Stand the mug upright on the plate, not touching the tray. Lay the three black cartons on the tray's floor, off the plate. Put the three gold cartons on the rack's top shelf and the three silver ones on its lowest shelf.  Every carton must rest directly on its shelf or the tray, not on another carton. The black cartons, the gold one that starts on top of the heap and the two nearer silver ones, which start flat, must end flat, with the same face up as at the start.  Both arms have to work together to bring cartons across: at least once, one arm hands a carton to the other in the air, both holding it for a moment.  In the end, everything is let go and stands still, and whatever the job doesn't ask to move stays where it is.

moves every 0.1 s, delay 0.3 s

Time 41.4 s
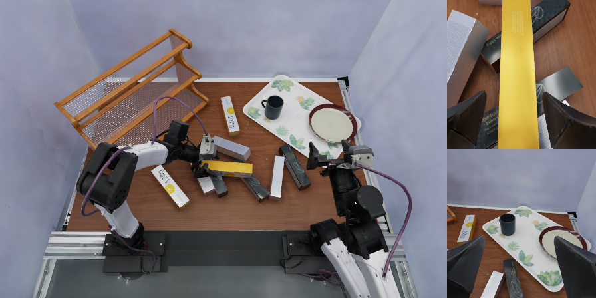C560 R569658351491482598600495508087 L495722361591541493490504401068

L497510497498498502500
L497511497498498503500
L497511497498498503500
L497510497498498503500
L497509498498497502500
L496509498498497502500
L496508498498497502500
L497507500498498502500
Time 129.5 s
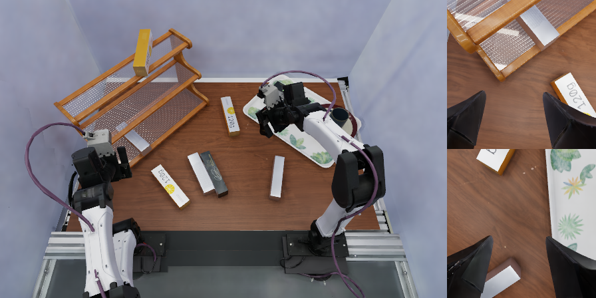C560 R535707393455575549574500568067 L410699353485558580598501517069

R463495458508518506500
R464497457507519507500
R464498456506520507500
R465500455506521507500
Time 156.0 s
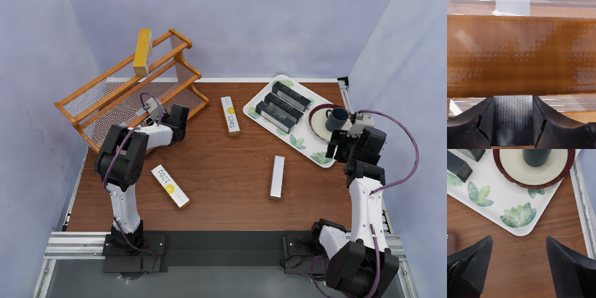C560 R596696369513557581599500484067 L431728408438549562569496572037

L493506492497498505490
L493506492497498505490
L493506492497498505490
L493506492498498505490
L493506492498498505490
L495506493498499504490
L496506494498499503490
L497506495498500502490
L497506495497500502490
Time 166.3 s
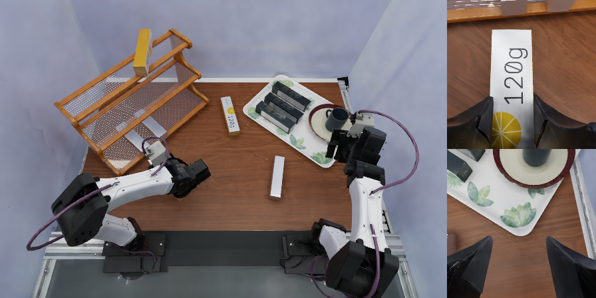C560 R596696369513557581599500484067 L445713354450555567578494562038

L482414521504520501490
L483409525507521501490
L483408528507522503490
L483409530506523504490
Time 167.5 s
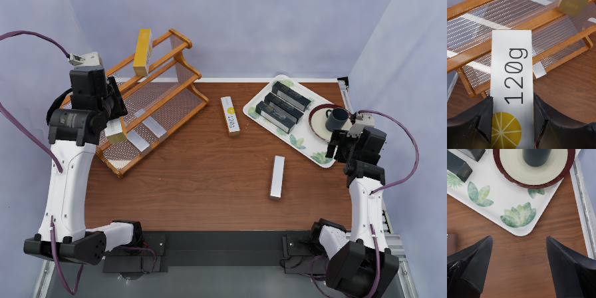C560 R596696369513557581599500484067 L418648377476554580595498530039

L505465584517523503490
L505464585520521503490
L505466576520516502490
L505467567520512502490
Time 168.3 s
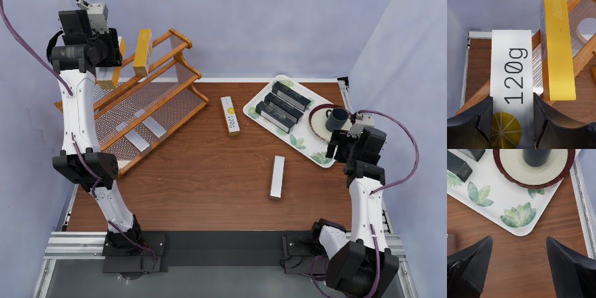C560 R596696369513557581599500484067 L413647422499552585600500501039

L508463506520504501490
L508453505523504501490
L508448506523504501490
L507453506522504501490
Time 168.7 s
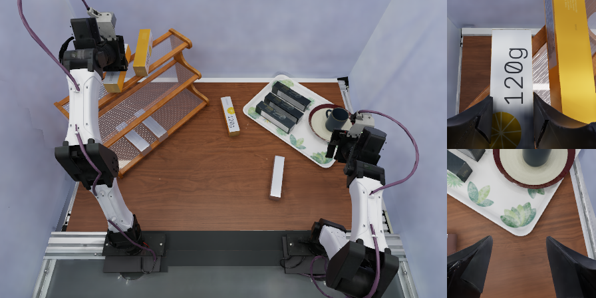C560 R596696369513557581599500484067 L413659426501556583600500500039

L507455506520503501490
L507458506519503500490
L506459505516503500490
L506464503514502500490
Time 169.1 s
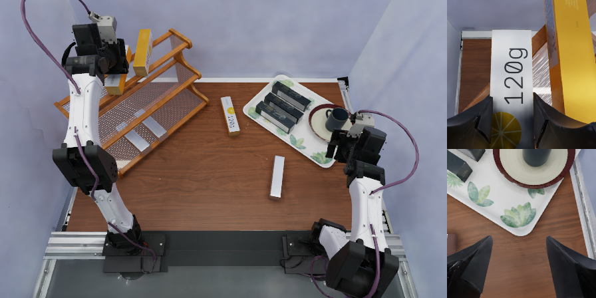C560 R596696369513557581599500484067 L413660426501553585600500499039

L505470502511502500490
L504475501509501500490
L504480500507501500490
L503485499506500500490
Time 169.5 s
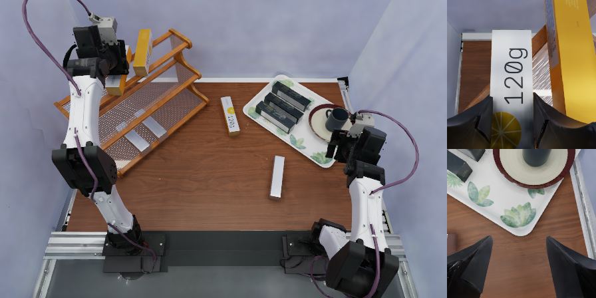C560 R596696369513557581599500484067 L413660427500551586600500499039

L503489498504500500490
L502494497502499500490
L501499496500499500490
L501504495498499500490
L501504495
L502501496
L502501496
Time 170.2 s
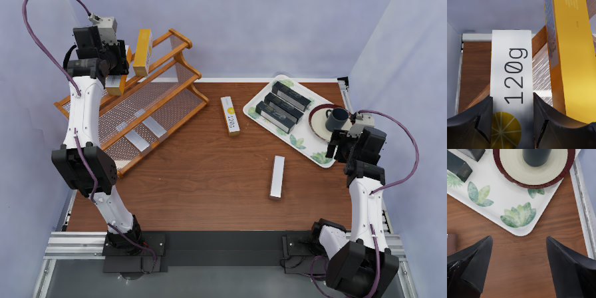C560 R596697369513557581599500484067 L413660426500551586600500499039

L502501496
L502501496
L502501496
L502501496
L502501496
L501501496
L501502496
L501501496
L501502497
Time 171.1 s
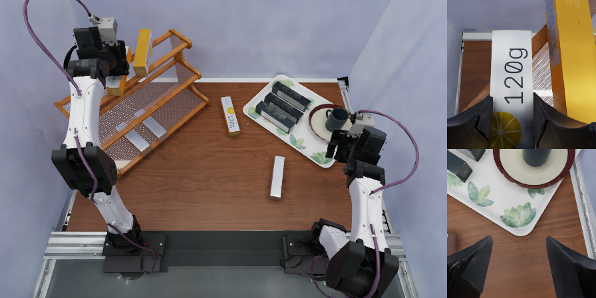C560 R596697369513557581599500484067 L413661426500551586600501500039

L501501497
L501501497
L503495497501501500528
L504488498503502500528
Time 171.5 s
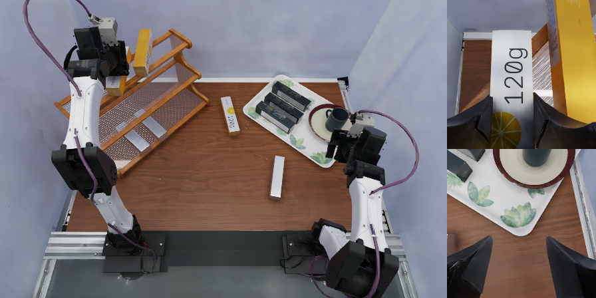C560 R596697369513557581599500484067 L413661426499551586600501500039

L504486497502502500527
L504475502506502500500
L504472497505502500500
L503470493505502500500
L504459488507502500500
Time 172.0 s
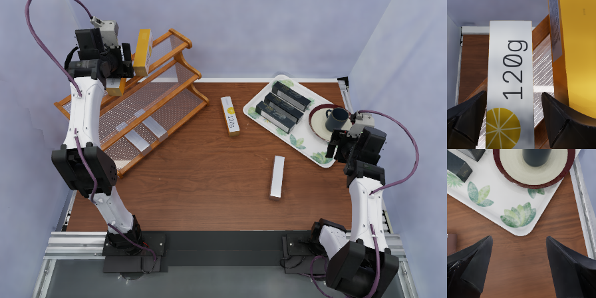C560 R596697369513557581599500484067 L413663425499555584600501500066

L503449483508502500500
L503430474510502500500
L503416466512502500500
L508416461511499500500
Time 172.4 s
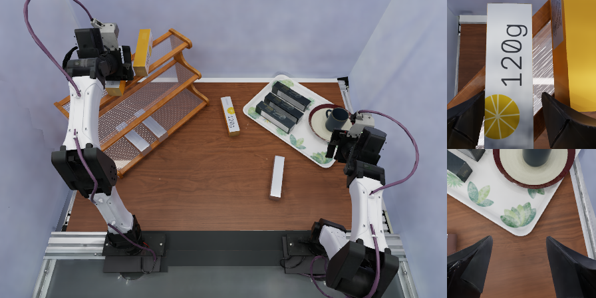C560 R596697369513557581599500484067 L413664421499560580600500500066

L513426458508495500500
L531453469507493501500
L549478483507491501500
L563506498505493499500
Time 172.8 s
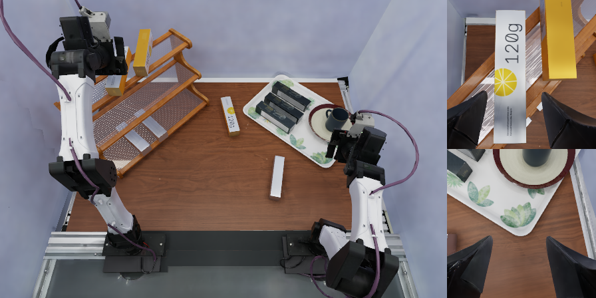C560 R596697369513557581599500484067 L414647412498558582600501501066

L563514509507492498500
L557515522511491497500
L555514528513490496500
L557514530514491495500
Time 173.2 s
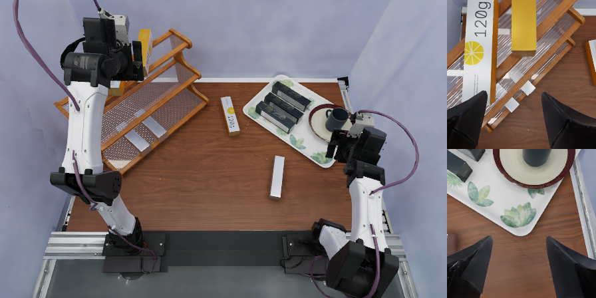C560 R596697369513557581599500484067 L431647402495562578600506503066

L559515532514491493500
L562523535512492493500
L563532535509492493500
L562536534508492493500
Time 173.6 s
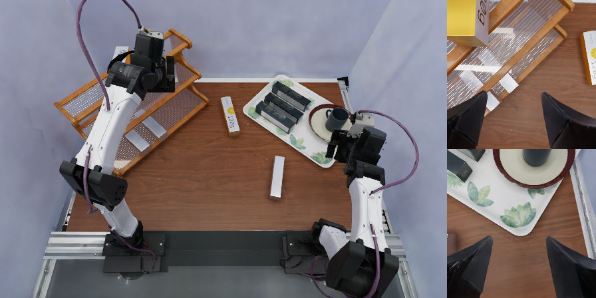C560 R596697369513557581599500484067 L448659403490563577599509506066

L562535533509492492500
L560535532509492491500
L560537532508493491500
L560539532507493491500
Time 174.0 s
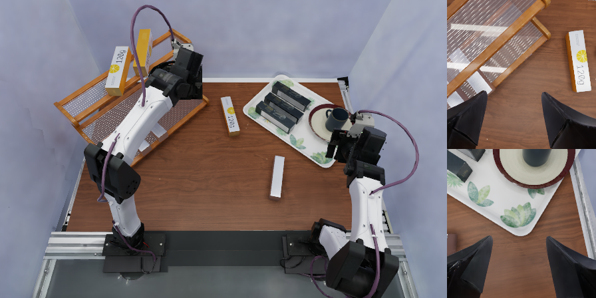C560 R596697369513557581599500484067 L467674408487564576599510509066

L561538533507493490500
L561536534508493489500
L560536533508493489500
L554534530507494490500
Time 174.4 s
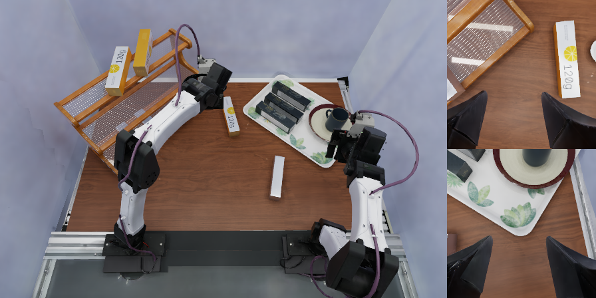C560 R596697369513557581599500484067 L482693412483567573599512512066

L549532527507494491500
L536527521507495492500
L526522517507495493500
L517513514507496493500
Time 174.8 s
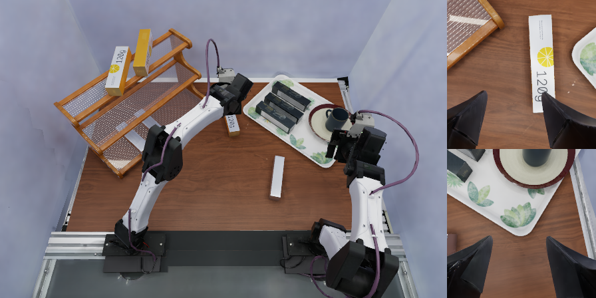C560 R596697369513557581599500484067 L498709418483568571598509515066

L514504515508497493500
L513499515508497493500
L511498514508498494500
L510497513507498494500
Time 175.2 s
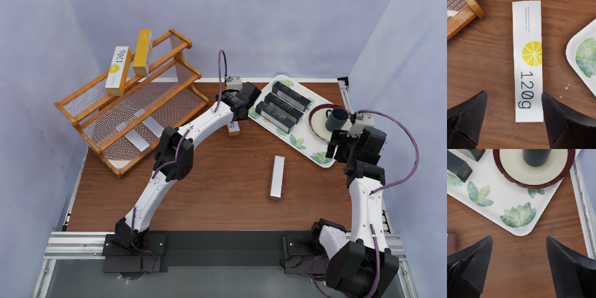C560 R596697369513557581599500484067 L503719419482569570598509517066

L510498513507498494500
L510495513507498494500
L511495512507498494500
L510495512506498494500
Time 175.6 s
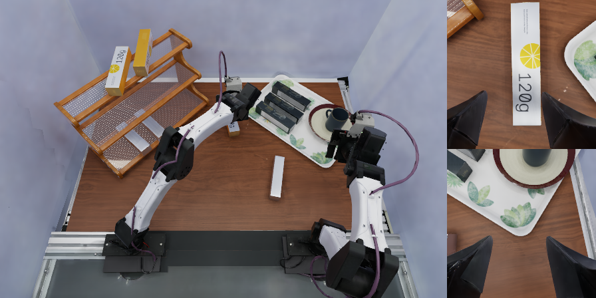C560 R596697369513557581599500484067 L504720420482568571598508518066

L510495512506499494500
L509495512506499495500
L510495512506499495500
L511495511506499495500
L510495511506499495500
L510495511506499495500
L510495512506499495500
L510495512506499495500
L510495512506499495500
L510495512506499495500
L510495512506499495500
L509495511506499495500
L508494509505499495500
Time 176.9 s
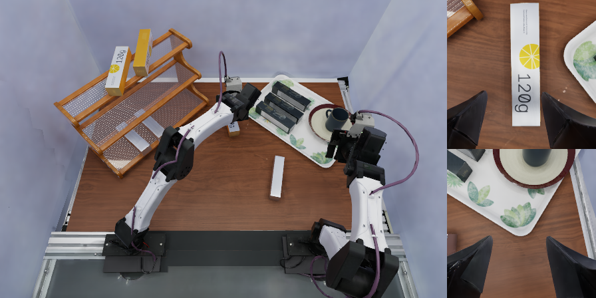C560 R596697369513557581599500484067 L504720420482568571598507518066

L506493507504499496500
L504493505503499497500
L503494504503499498500
L503494503502499498500
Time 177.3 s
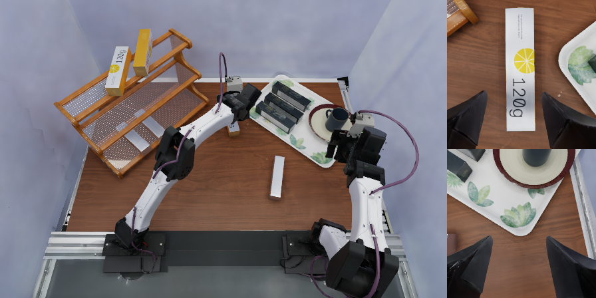C560 R596697369513557581599500484067 L505720422483566573598504519066

L503494503502499498500
L502494503
L502495503
L502495503
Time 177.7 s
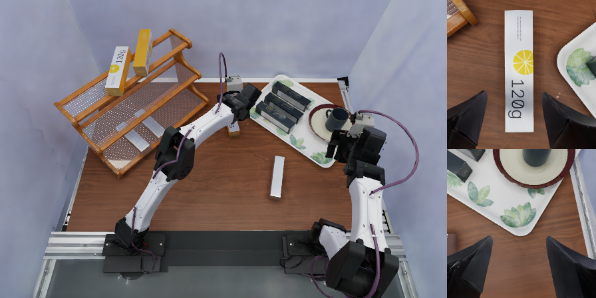C560 R596697369513557581599500484067 L505720422483566574598503519066

L502495503
L503503504502500499507
L503511505502500499507
L503522507501500499505
L501534506
L500538505
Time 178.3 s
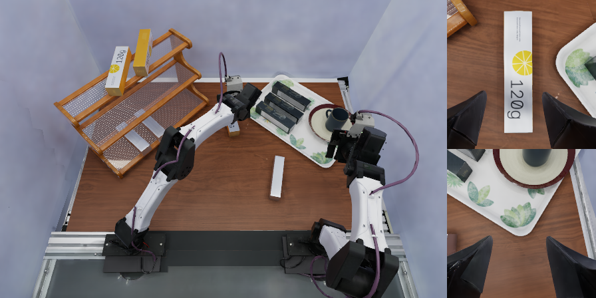C560 R596697369513557581599500484067 L506720423484565574598502520070

L500537504
L500528505
L500520506
L499514506
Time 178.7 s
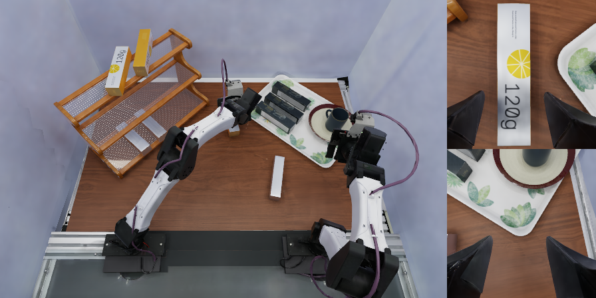C560 R596697369513557581599500484067 L507728423483565574598503520072

L499511505
L498508504
L496507503
L496506502
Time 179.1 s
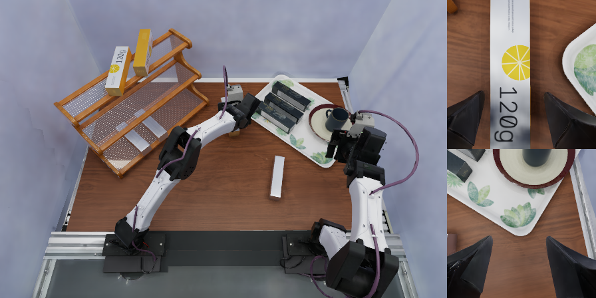C560 R596697369513557581599500484067 L507734424484565575598502520072

L495506501
L495507501
L495507501
L495506501
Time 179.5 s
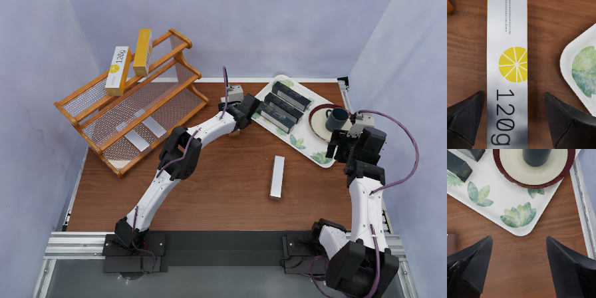C560 R596697369513557581599500484067 L508734425484564575598501520072

L495506501
L495506501
L495506501
L495505501
L496504501
L496503501
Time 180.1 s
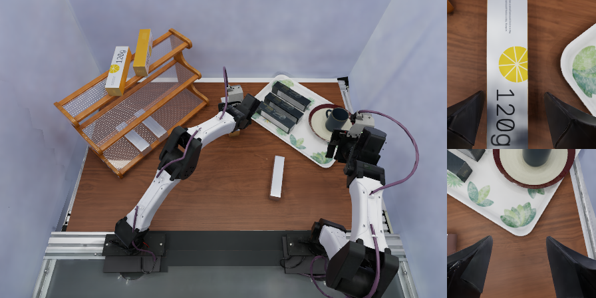C560 R596697369513557581599500484067 L508734425484564575598501520072

L497503501
L497503501
L497503501
L497503501
L497503501
L497503501
L498503501
L499503500
L501502499
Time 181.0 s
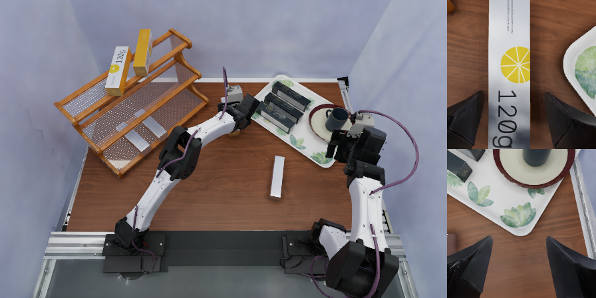C560 R596697369513557581599500484067 L507735425484564575598501520072

L502502499
L502501499
L503501499
L503501499
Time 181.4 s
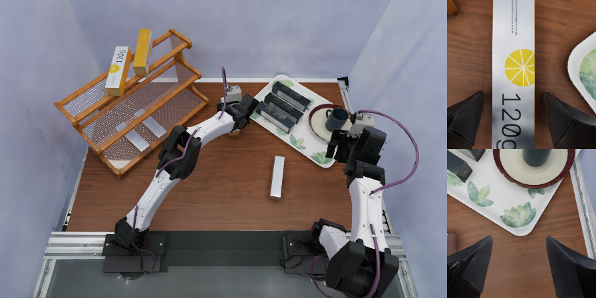C560 R596697369513557581599500484067 L506735425483564575598502520072

L503501499500500499460
L503501499500500499460
L503501499500500499460
L502500499500500499460
L502500499500500499461
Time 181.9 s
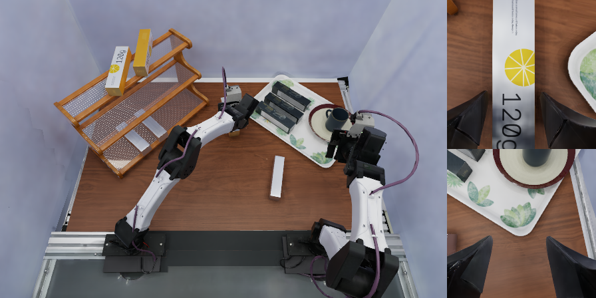C560 R596697369513557581599500484067 L506735425483564575598502520052

L502501499500500499462
L502501499500500499462
L502485500501500499490
L502470502502499499490
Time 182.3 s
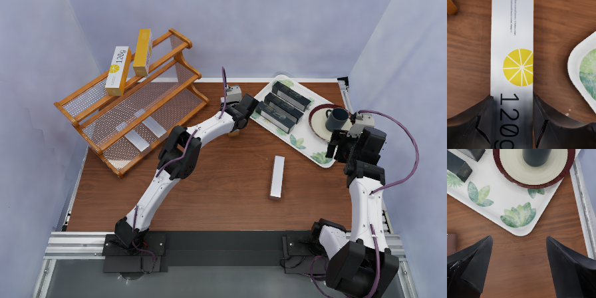C560 R596697369513557581599500484067 L506735425483564575598502520039

L501447501503499499490
L501425500503499499490
L496408499508501499490
L489400495512502501490
L475398487515503502490
L466388486519502501490
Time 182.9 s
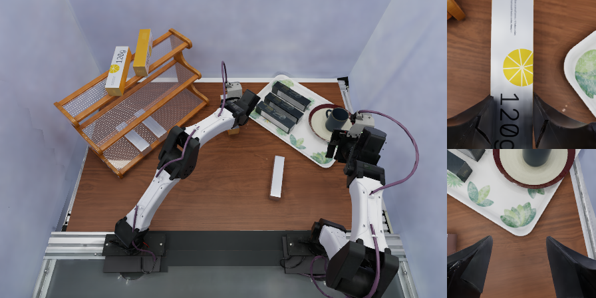C560 R596697369513557581599500484067 L506728426483565574598503520039

L461381486522502498490
L458379490525501496490
L454387488523501495490
L452397485521502496490
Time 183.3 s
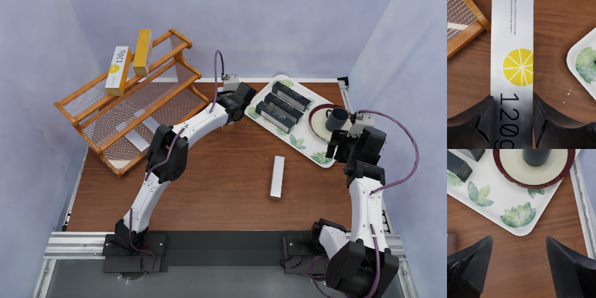C560 R596697369513557581599500484067 L499712420484562577599508515039

L453407480516504496490
L455414476512507497490
L458415473509509496490
L459417470507511495490
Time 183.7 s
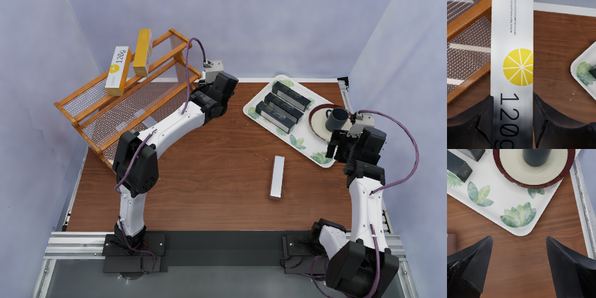C560 R596697369513557581599500484067 L487690415486552584599504513039

L456418467505510496490
L454420466503509497490
L451423466502509498490
L449422467501509497490
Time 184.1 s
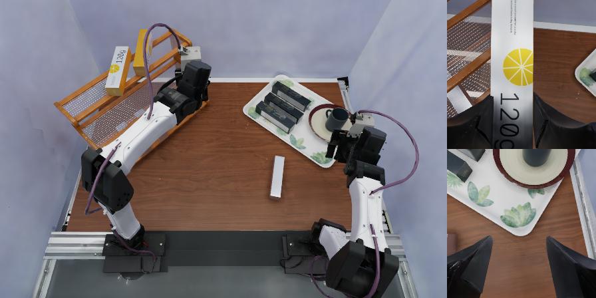C560 R596697369513557581599500484067 L471667408491545589600502509039

L444432467499509497490
L442441468496509498490
L439457472494510499490
L438469475492511499490
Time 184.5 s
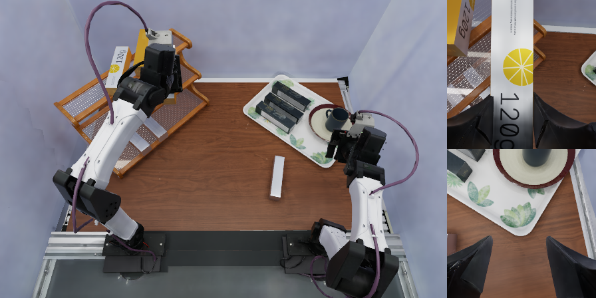C560 R596697369513557581599500484067 L454650402494547588600501506039

L438488484489512499490
L440502491487514499490
L445513494488515498490
L449516495490516497490
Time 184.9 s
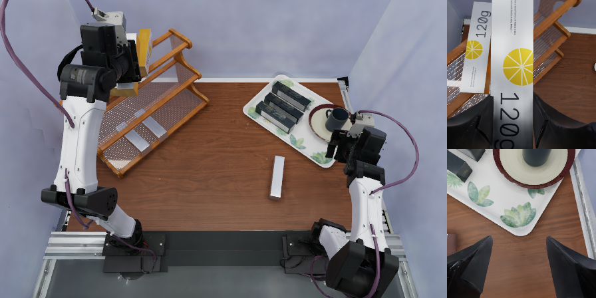C560 R596697369513557581599500484067 L428636397493552585600500507039

L462512496498515498490
L473505500506514500490
L491505501510513501490
L502500504514511502490
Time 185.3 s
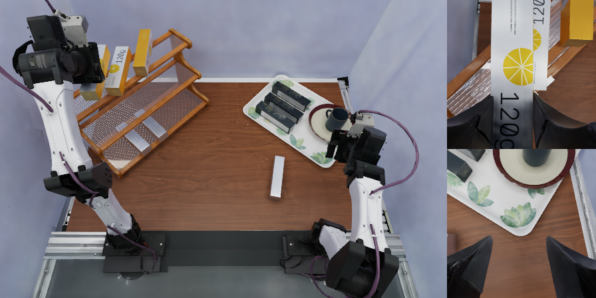C560 R596697369513557581599500484067 L403644397496566575600500506039

L508487506518510503490
L510479507519508504490
L509480507516507503490
L507483508515506502490
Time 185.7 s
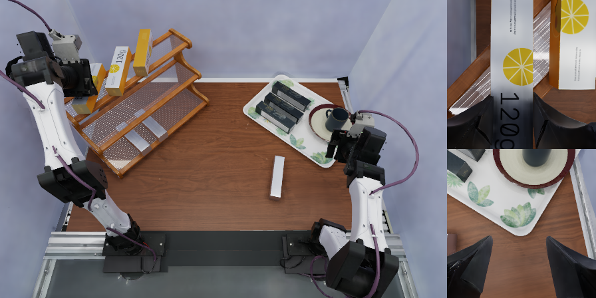C560 R596697369513557581599500484067 L395658395501571570600497501039

L507485506513505501490
L508486504511505501490
L508488503509504500490
L508491503508504500490
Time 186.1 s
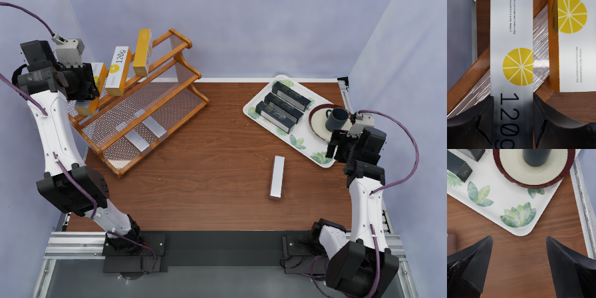C560 R596697369513557581599500484067 L396660396502567575600499498038

L505495502505502500490
L502499500502500500490
L500503499499499499490
L497507497497497500490
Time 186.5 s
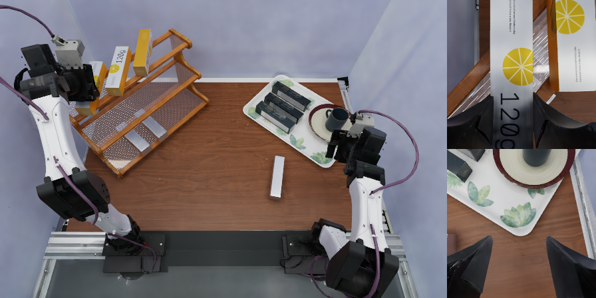C560 R596697369513557581599500484067 L396660396501563578600501498039

L497507497497497500490
L498506497498497499490
L499505497498498499490
L500505498
L500505498
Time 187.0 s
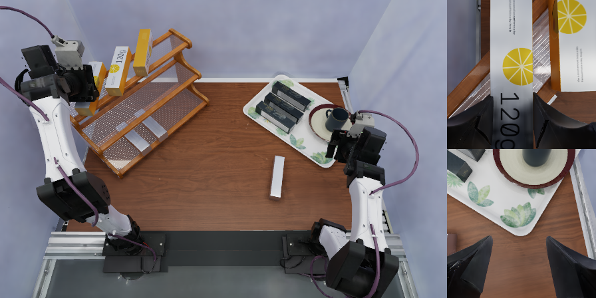C560 R596697369513557581599500484067 L395660396500563578600502499039

L500505498
L500505498
L501505498
L501505498
L502493499502500500528
L504482501506502501528
L504480501506502501527
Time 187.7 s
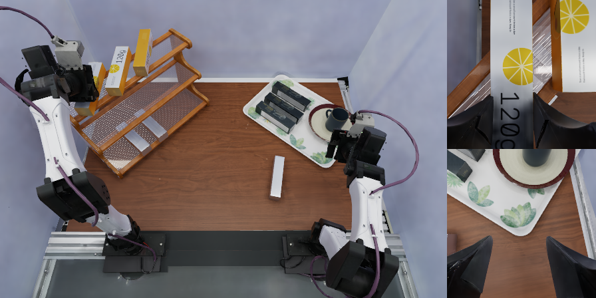C560 R596697369513557581599500484067 L395660396499563577600502500039

L505477501506502500500
L507474494505502500500
L508472488504502499500
L508465481503502499500
